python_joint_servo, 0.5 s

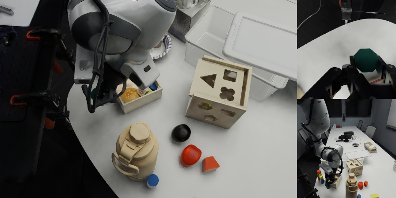R joints -28 32 14 -140 -27 141 9, 320 -78 101, -47 -5 -88, -4 100 -3, 39. Camera 432 -387 663, 4 45 -89, 100 -7 1
arm.servo_j([-0.485, 0.551, 0.251, -2.437, -0.472, 2.454, 0.156])
arm.gripper.move(0.039)

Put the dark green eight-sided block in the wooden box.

arm.servo_j([-0.670, 0.620, 0.416, -2.318, 0.179, 2.408, 0.447])
arm.gripper.move(0.000)
